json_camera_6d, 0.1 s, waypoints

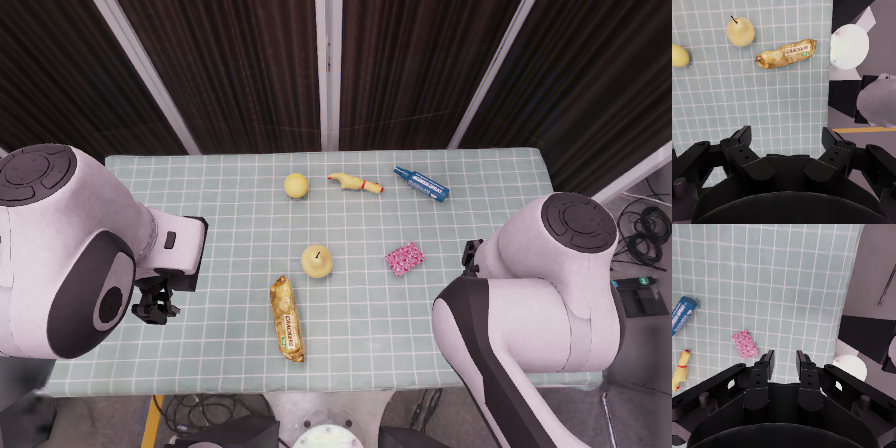R 235 114 672, 1 36 93, 13 93 -36, 28. L -249 91 607, -1 41 91, -5 91 -41, 85. Camera 901, 0 -39 -92
{"right": {"position": [0.235, 0.114, 0.672], "rotation": [0.991, -0.126, 0.039, 0.132, 0.925, -0.356], "gripper": 0.028}, "left": {"position": [-0.249, 0.091, 0.607], "rotation": [0.999, 0.050, -0.012, -0.050, 0.912, -0.407], "gripper": 0.085}}

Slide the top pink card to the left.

{"right": {"position": [0.208, 0.100, 0.759], "rotation": [0.969, -0.225, 0.104, 0.248, 0.893, -0.375], "gripper": 0.020}, "left": {"position": [-0.249, 0.091, 0.607], "rotation": [0.999, 0.050, -0.012, -0.050, 0.912, -0.407], "gripper": 0.085}}
